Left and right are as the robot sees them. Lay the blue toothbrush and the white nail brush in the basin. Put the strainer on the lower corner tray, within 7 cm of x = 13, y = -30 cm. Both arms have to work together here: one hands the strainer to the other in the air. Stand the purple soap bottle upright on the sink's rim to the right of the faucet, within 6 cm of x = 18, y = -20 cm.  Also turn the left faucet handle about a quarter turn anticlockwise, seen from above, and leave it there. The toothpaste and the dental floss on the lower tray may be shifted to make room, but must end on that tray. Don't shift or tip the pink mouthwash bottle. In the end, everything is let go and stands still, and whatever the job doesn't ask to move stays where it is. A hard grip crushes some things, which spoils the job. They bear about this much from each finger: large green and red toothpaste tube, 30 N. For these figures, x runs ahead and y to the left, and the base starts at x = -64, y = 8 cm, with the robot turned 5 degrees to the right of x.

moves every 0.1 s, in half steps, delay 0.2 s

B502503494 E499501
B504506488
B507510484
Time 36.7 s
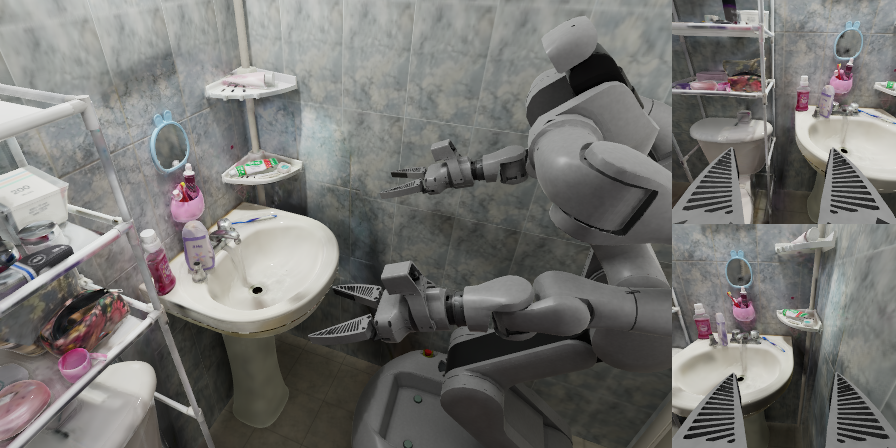C534 R540647517413535534535498594119e684598440 L495650394413538531533499594119e647594336 E500542

B509512482
B510514481
B510515481
B510515480
B510515480
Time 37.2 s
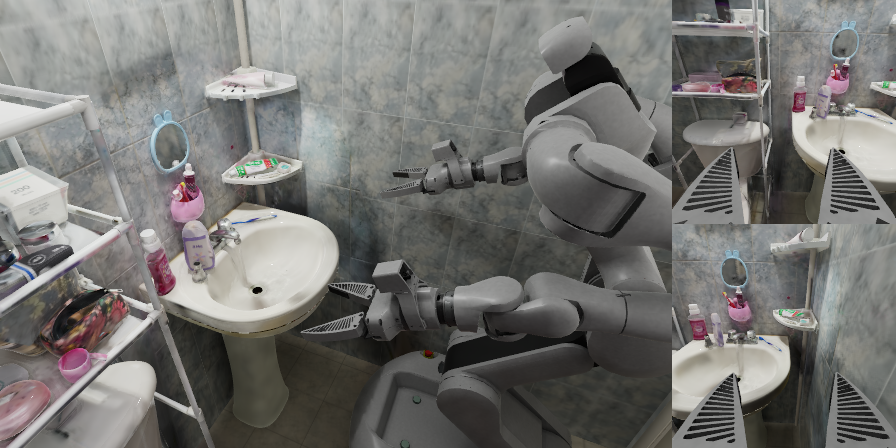C534 R541647518414535537539498592119e682598436 L492650396414538534536499593119e642594333 E500542

B510515480
B510515481
B510515481
B510515481
B510515481
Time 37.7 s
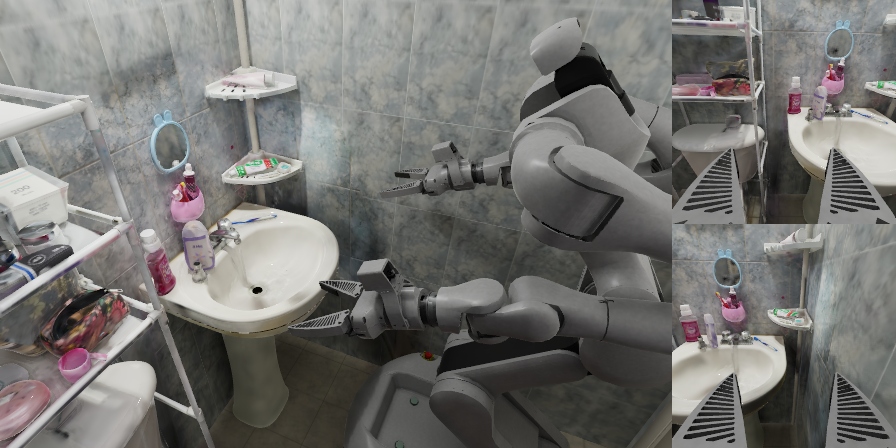C534 R541647518416535541543498590119e679598429 L486650399416538539541499591119e633594328 E500542

B510515480
B510515480
B510515480
B510515480
B510515481
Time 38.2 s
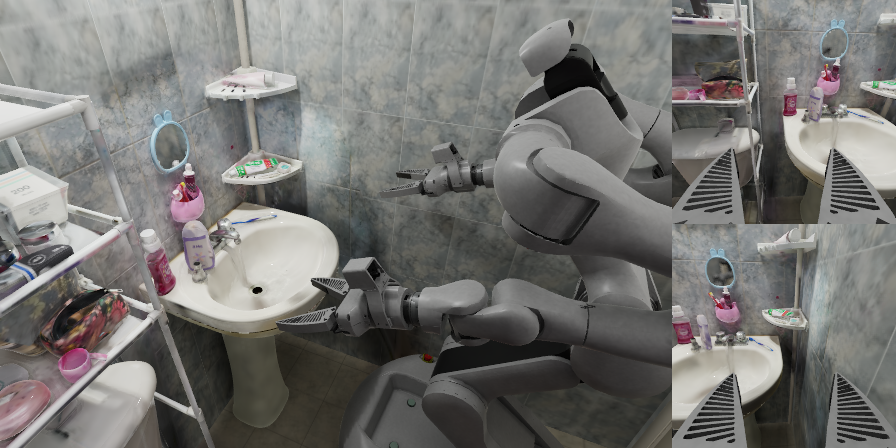C534 R542647518418535545548498588119e675598422 L481650401418538543546499589119e624594324 E500542

B510515481
B510515481
B509515481
B509515480
B509515480
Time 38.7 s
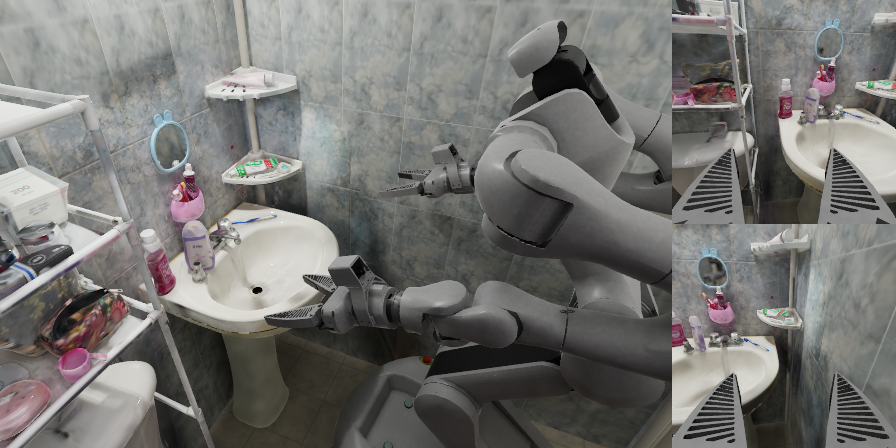C534 R542647518420535549552498585119e670598415 L476650405420538547550499587119e615594320 E500542

B510515480
B510515481
B510515481
B510515481
B510515481
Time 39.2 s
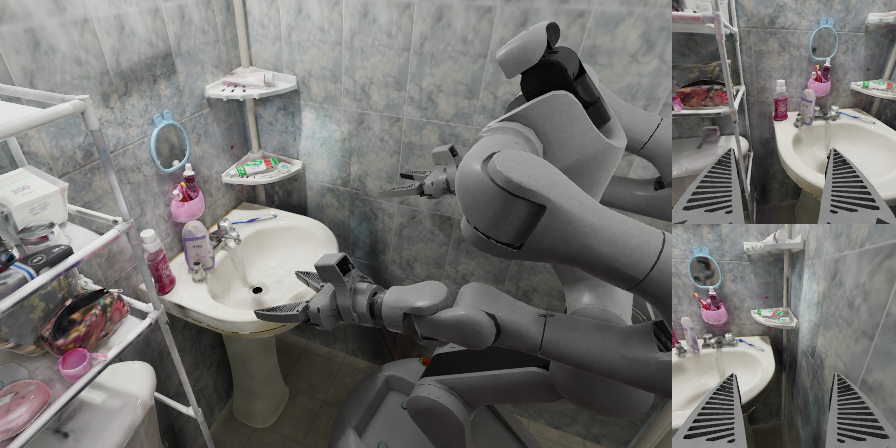C534 R543647517423535553556498583119e666598409 L471650408423538551554499584119e605594316 E500542

B510515480
B510515480
B509515480
B509515481
B509515481
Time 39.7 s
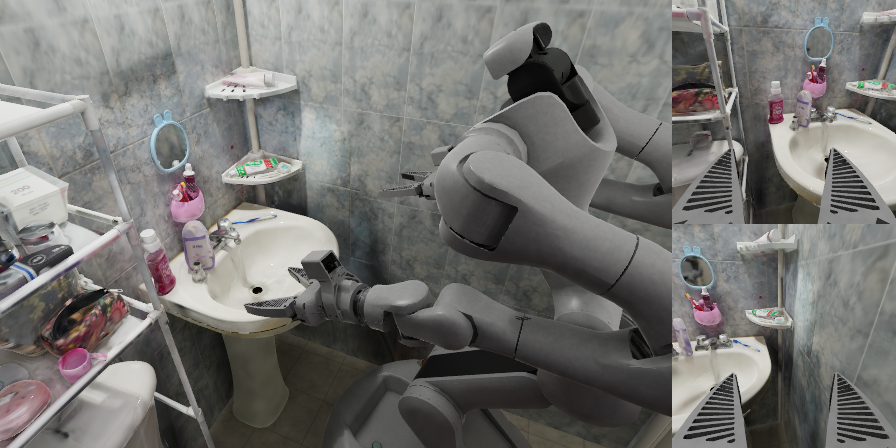C534 R544647517426535557561498580119e661598403 L466650412425538555559499581119e596594314 E500542

B509515481
B510515481
B510515480
B510515480
B507512486
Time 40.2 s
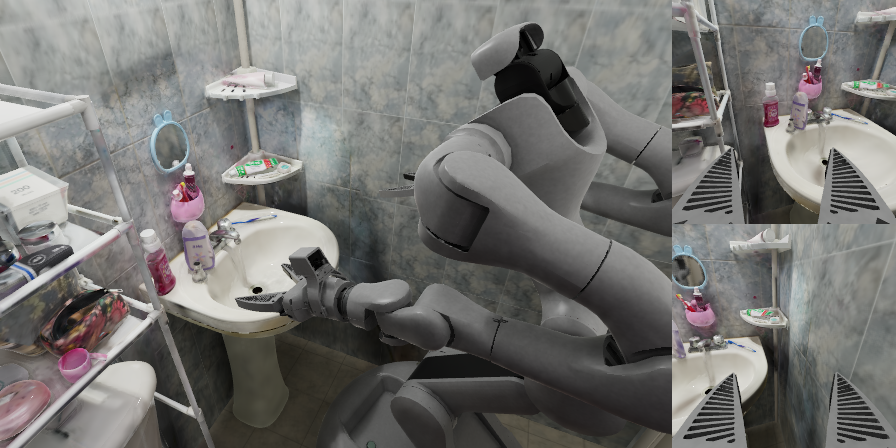C534 R545647517429535561564498576119e656598397 L462650416428538558562499578119e586594311 E500542

B505509492
B503505496
hold
hold
hold
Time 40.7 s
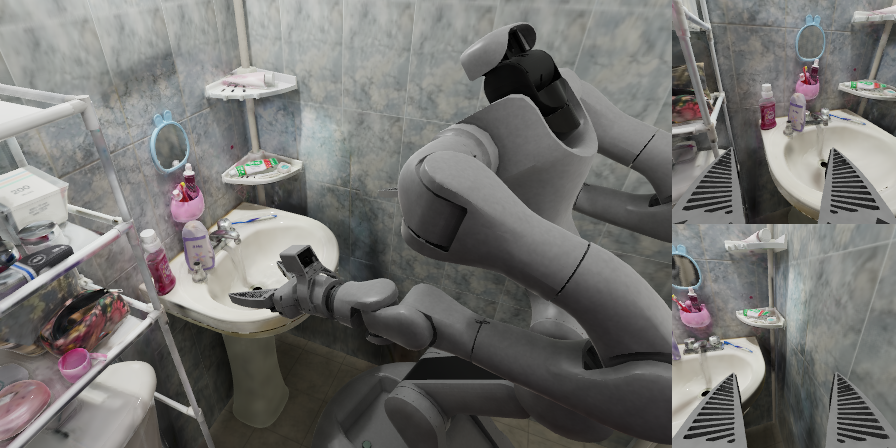C534 R544647517431535563567498574119e652599394 L459650418430538560565499576119e580594310 E500542

hold
R486504502500496497500
R471510507500494497500
R444516515502488493495
R421524520502482490495
R395524527503478489491
R382528533504474486493
